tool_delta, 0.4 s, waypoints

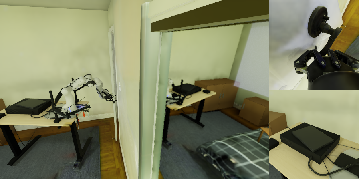R -432 1060 2136, 48 80 36, -71 59 -39, 36. Camera 999, 0 37 93, 100 0 0

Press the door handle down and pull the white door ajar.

R485510456506497529501
